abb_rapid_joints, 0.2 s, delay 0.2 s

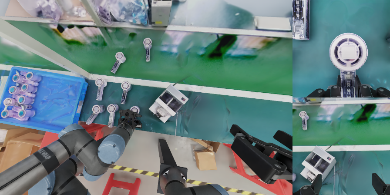R joints -71 -54 -112 -77 82 16, 379 -352 418, 47 1 -88, 1 -100 0, 88. L joints -121 -97 -137 -25 97 -29, 321 -13 36, 24 0 -97, -4 -100 -1, 26. Camera 387 -126 654, 13 8 -99, 15 -99 -7
T_ROB_R: MoveAbsJ [-71.2,-54.0,-111.7,-77.0,81.9,15.8], vmax, fine, tool0;
T_ROB_R: g_MoveTo 87.6;
T_ROB_L: MoveAbsJ [-121.2,-96.5,-136.7,-24.8,97.1,-28.8], vmax, fine, tool0;
T_ROB_L: g_MoveTo 26.0;

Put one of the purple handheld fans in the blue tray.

T_ROB_L: MoveAbsJ [-118.2,-84.4,-132.8,-39.8,96.4,-25.9], vmax, fine, tool0;
T_ROB_L: g_MoveTo 0.4;
